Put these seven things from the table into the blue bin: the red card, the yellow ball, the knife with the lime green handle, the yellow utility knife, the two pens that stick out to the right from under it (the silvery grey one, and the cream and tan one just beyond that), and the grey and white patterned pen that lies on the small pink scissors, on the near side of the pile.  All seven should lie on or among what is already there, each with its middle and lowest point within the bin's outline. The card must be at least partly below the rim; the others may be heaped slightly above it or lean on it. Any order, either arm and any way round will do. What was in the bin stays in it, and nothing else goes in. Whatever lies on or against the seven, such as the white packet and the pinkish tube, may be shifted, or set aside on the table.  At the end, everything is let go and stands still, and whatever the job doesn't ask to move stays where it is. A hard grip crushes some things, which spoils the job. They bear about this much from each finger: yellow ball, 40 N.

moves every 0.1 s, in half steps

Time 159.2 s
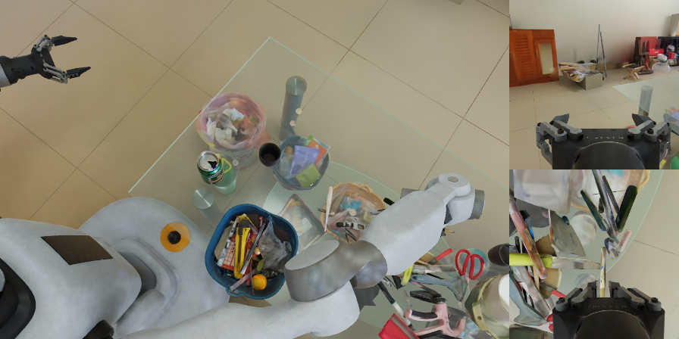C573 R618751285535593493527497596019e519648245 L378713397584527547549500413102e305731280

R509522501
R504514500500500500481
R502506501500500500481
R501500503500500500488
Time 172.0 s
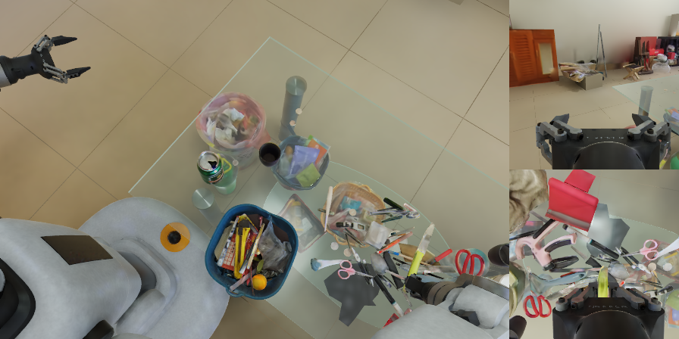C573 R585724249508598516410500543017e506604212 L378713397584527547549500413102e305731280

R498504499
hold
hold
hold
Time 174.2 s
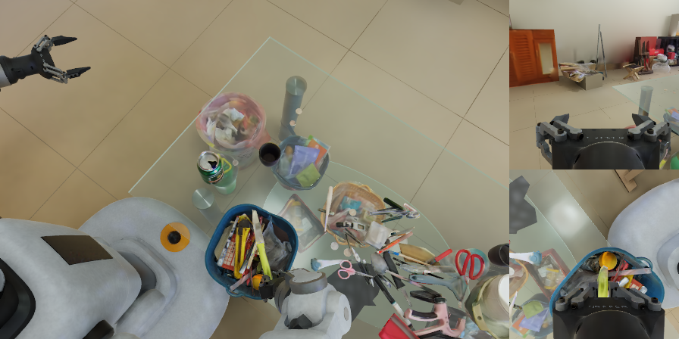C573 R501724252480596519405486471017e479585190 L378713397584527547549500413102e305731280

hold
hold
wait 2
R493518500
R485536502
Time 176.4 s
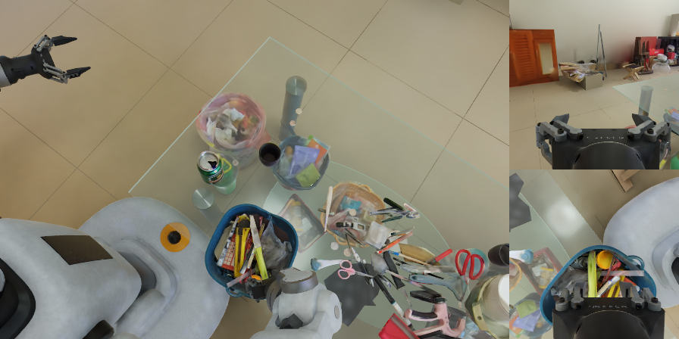C573 R497724252479596518406485471054e477584190 L378713397584527547549500413102e305731280

R509426501501500498506
R511454502
R510482504
R502496501
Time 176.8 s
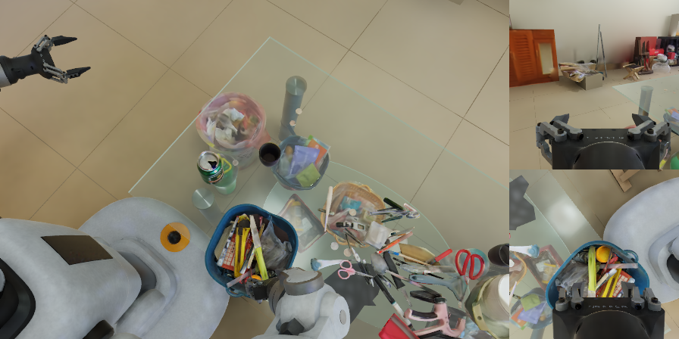C573 R498715252479596519406486471059e470582187 L378713397584527547549500413102e305731280

hold
hold
hold
hold
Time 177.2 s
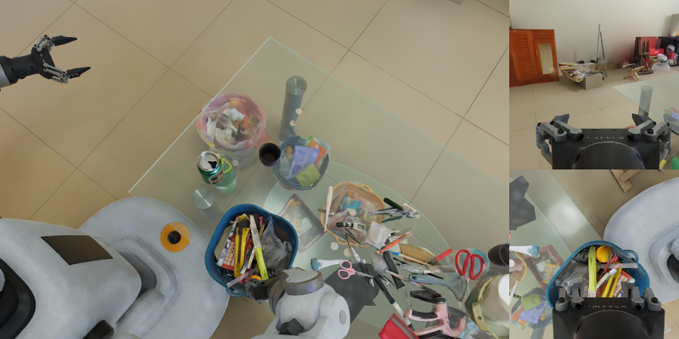C573 R498715252480596519405486471059e470582187 L378713397584527547549500413102e305731280

hold
hold
hold
hold
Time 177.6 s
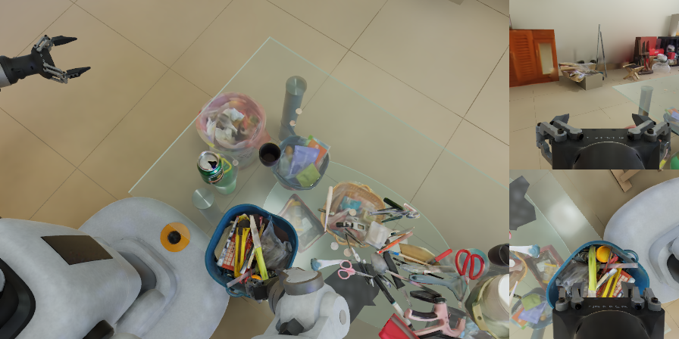C573 R498715252480596519405486471059e470582187 L378713397584527547549500413102e305731280

hold
hold
hold
hold
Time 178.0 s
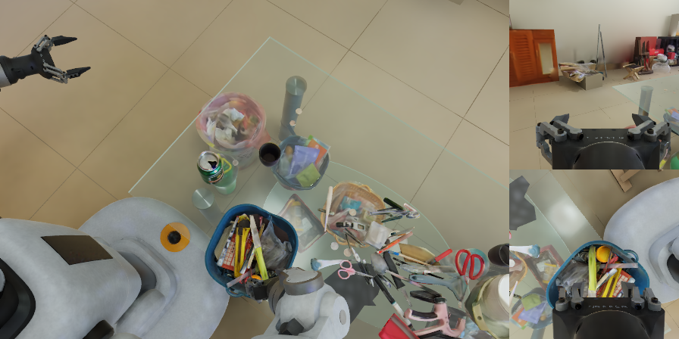C573 R498715252480596519405486471059e470582187 L378713397584527547549500413102e305731280

done
